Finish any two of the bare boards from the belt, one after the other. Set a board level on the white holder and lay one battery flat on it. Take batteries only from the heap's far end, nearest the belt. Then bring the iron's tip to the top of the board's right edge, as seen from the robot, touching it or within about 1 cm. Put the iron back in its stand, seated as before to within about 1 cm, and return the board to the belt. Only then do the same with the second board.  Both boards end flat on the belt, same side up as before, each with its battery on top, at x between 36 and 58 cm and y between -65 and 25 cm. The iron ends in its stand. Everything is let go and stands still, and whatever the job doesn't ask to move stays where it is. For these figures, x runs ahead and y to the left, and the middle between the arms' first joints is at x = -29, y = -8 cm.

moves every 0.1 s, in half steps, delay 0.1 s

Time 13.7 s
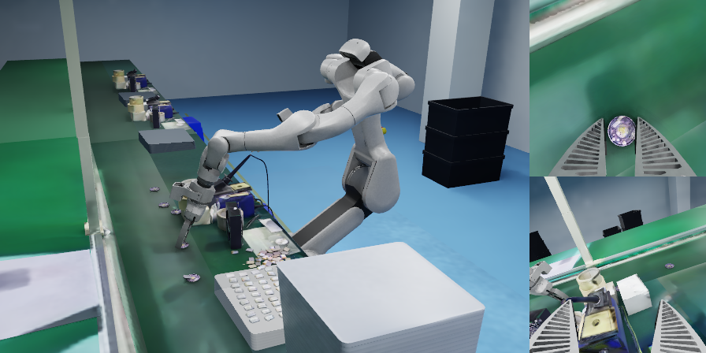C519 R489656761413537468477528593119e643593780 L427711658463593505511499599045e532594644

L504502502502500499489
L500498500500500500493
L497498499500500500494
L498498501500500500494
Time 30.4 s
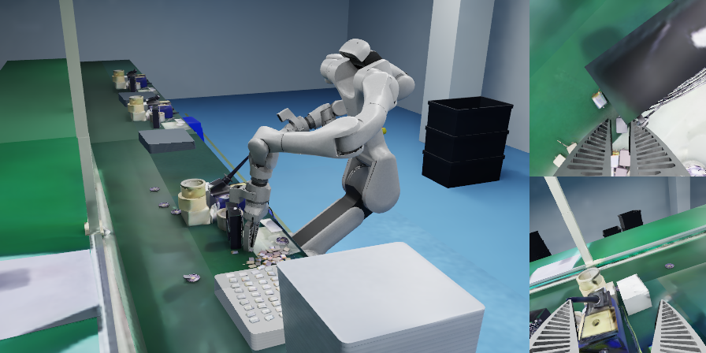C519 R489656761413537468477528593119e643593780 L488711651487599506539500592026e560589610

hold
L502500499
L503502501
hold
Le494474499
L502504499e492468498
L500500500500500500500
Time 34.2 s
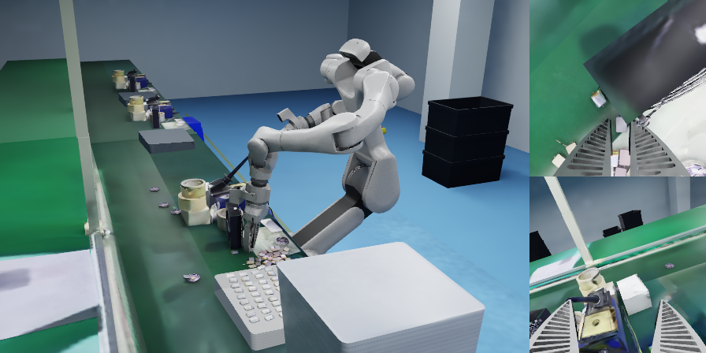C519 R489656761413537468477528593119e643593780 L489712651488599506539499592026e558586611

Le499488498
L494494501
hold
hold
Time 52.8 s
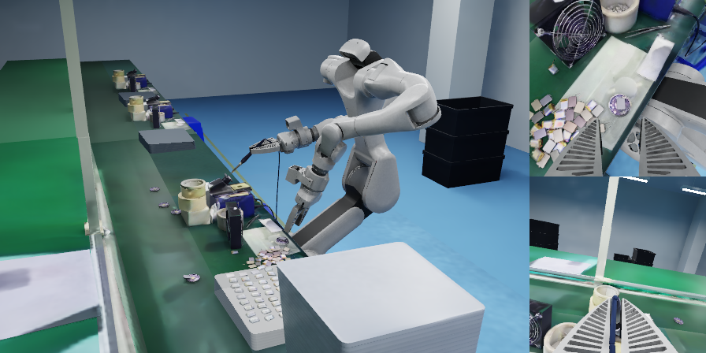C519 R488650738407517468465481592013e641601794 L526696662469592522556499583059e605566601

R500506500
R500506500
R500506500
R500504500
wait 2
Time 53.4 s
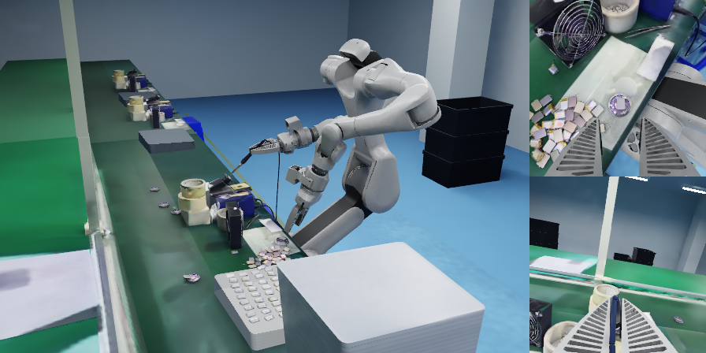C519 R488650738407517468465481592013e641601794 L526696662469592522556499583059e605566601

R492508498
R483518496
R477522498
R476524496
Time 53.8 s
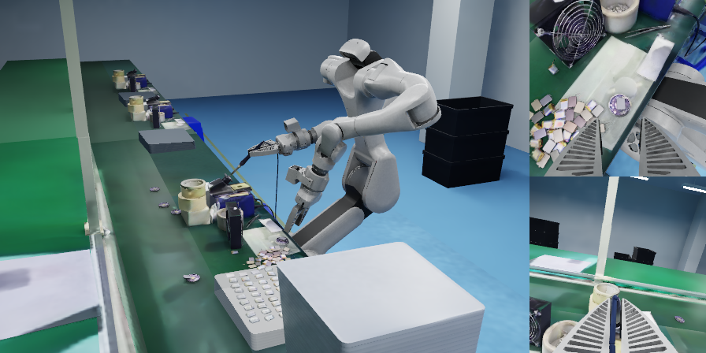C519 R486653738407518468465481592013e640604793 L526696662469592522556499583059e605566601

R473526495
R472526496
R469526496
R469526496
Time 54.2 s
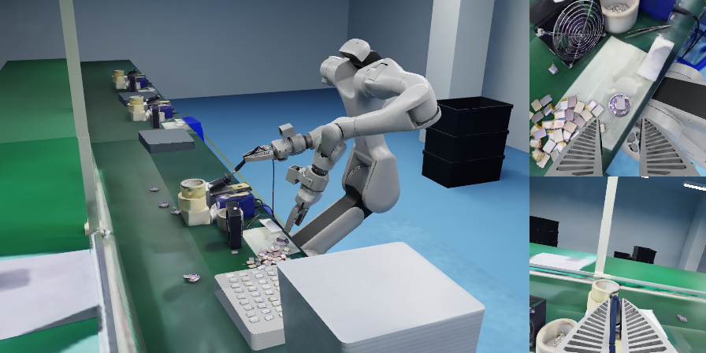C519 R480659737407518468465481592013e636613790 L526696662469592522556499583059e605566601

R472524496
R473522495
R478522495
R481520496
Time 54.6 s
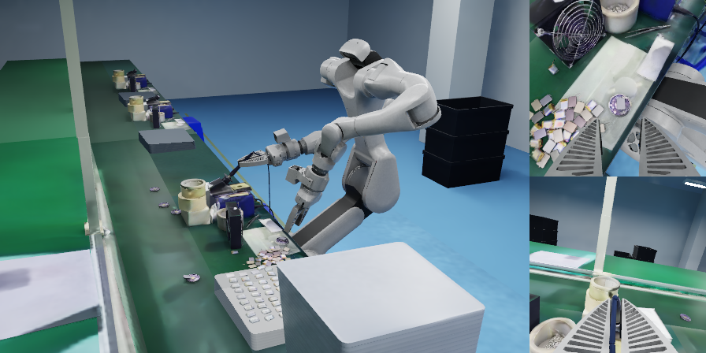C519 R475664736407518468465481592013e633619789 L526696662469592522556499583059e605566601

R487512499
R496504500
hold
hold
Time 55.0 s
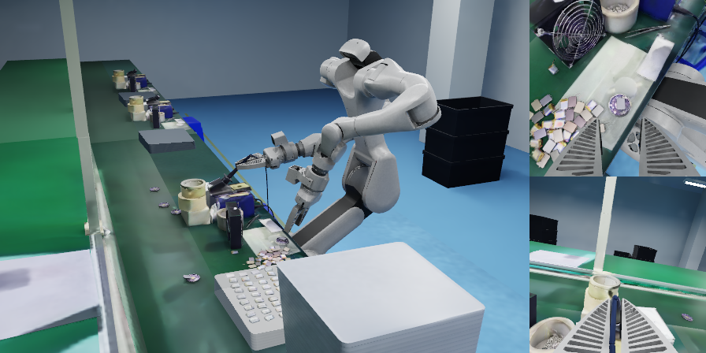C519 R474665735407517468465481592013e631622788 L526696662469592522556499583059e604565601

hold
R500500500500502500524 L481518512
R500500500500502500524 L464538522
R523496507500500500529 L474564533
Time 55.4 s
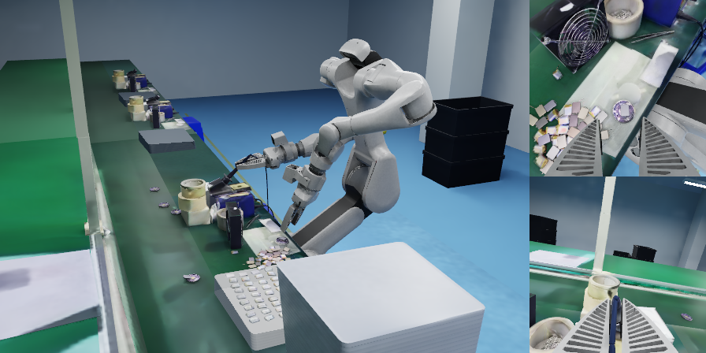C519 R474665736407517469466481592033e632620789 L519697664466592522555500583059e595563601

R545492515500500500511 L482570535501502494500
R571484524500500500521 L492558524
R585482527500500500517 L503548512
R605482531500500500510 L505530504
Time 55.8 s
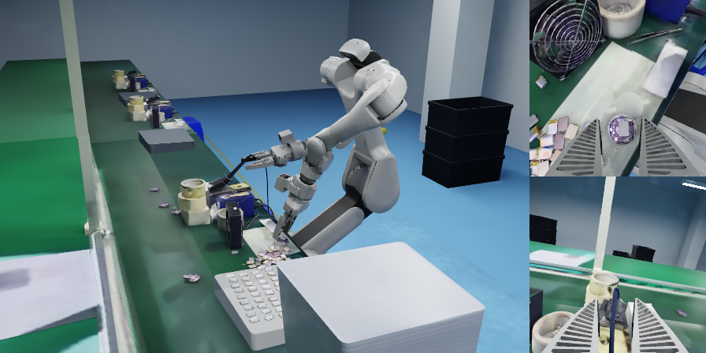C519 R483663739407517469466481592054e636612792 L516706668468592523556499583059e578563603

R617480535 L502518499
R605486528 L499510498
R587490521 L496506498
R547494511 L496504498500500500487
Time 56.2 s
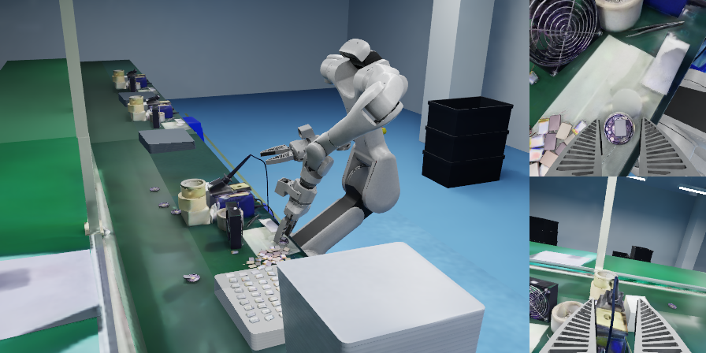C519 R504659746406517469466481592059e643593798 L517710669469592523556498583059e575565603

R518498503 L495502496498500501487
R504498500 L496500498498500501493
R502496499
hold
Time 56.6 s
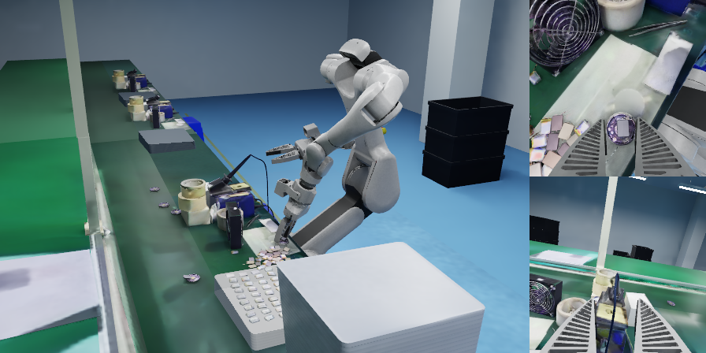C519 R506660747407518469466481592059e643589799 L516710668469592522556499583045e575566603

hold
L501500502500502500489
L501500502500502500489
L500500500500500500493
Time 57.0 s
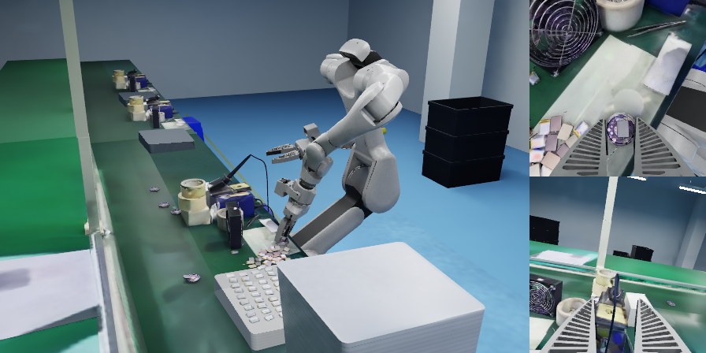C519 R506660747407518469466481592059e643589799 L516710669469592523556499583041e575565603

L499500498500500500494
L499500498500500500494
L500500500500500500504
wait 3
L496472498
L494442499
L473414495500492500500
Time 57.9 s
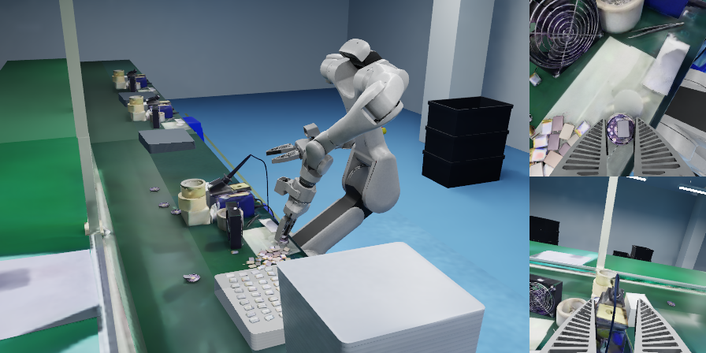C519 R506659746407517469466481592059e643589799 L516705669469592523556499583041e576562603

L453404489501488502500
R490500532497500492500 L428396484499484503500
R479500565494500487500 L423392482499480503500
R470504595493500481500e486466568 L407402476497480502500e484448520
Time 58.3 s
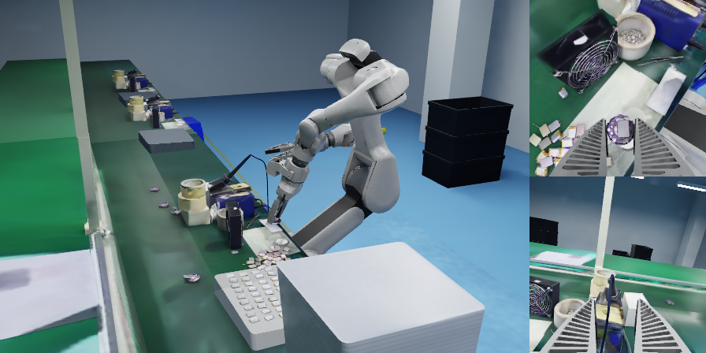C519 R505658751407519469466484593059e643587802 L507688667468592521548497588041e579553604

R467506608492498476500e482460573 L399412474498480501500
R457506608494496475500 L394442474499480498500
R448510606494498475500 L384458474497480499500
R426518585498496475500 L371478475498482501500
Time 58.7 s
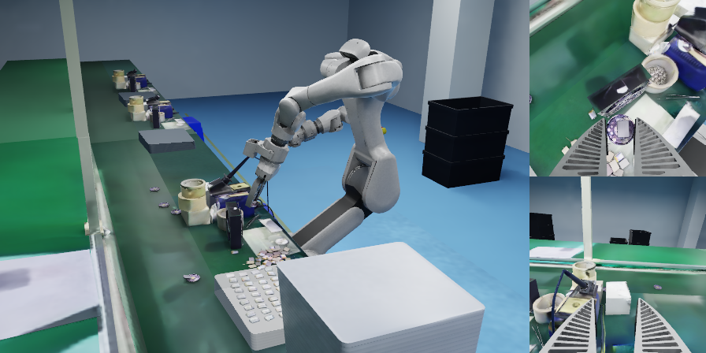C519 R495658774410530468465494594059e639583815 L487672663465592515535498594041e572545610

R408524567501494476500e456572558 L370496478498484501500e415510542
R391524545504490481500e434610560 L375516482500484500500e412530544
R380522542507492484500 L386538480500482496500
R374524537507492484500 L395564483500486496500
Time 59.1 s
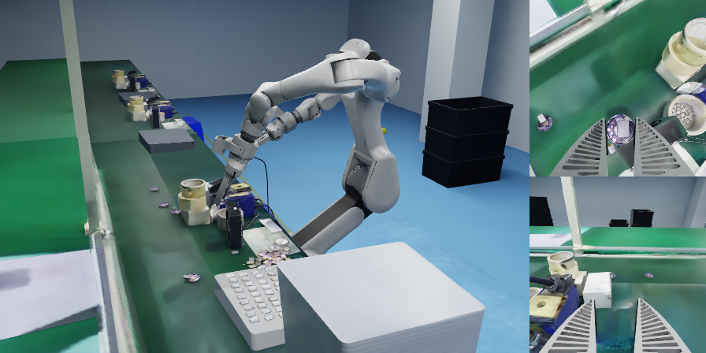C519 R473662790418546466461499592059e623596831 L457671657462592509521499598041e554547620

R371526536507492484500 L402580486501488497500
R370524537509492485500 L416602487502490499500e427588548
R369522540509492485500 L422610488500492500500e435598550
R369520540508492486500 L443622488501492497500
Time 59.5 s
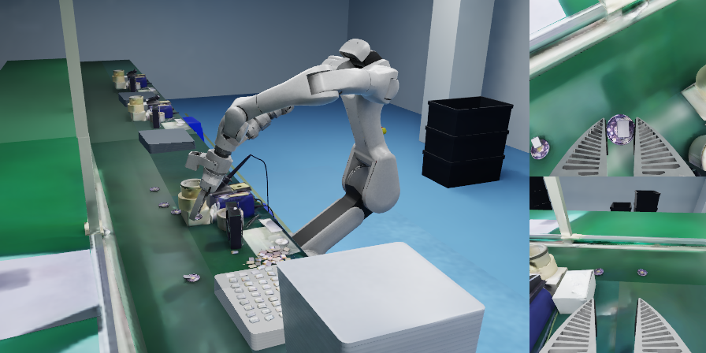C519 R449668799426557465457499590059e595607846 L438687653461592507514499599040e539559632

R367518541508492486500 L447616491501494497500
R364522531509494485500 L457586496
R364528520509494485500 L476566499499496498500
R367538503508496486500e334480479 L489548502
